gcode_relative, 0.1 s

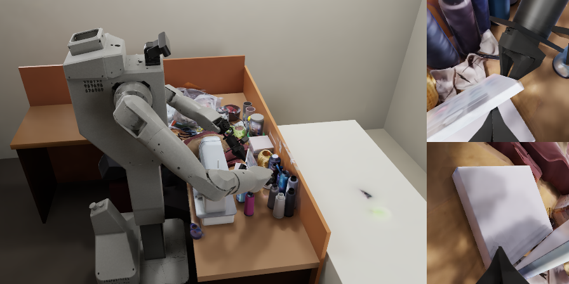R 551 -17 37, -14 78 -61, 58 56 59, 0. L 525 35 118, 47 -56 -68, -77 -64 -1, 0. Camera 115 -1531 1334, 13 82 -56, 99 -15 0

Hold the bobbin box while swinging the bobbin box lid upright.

T1 G91 G1 X-2.0 Y1.2 Z-1.0 A0.1 B-0.6 C0.6 S0.0
T2 G91 G1 X2.6 Y-1.1 Z1.2 A-0.3 B-0.2 C-0.1 S0.0
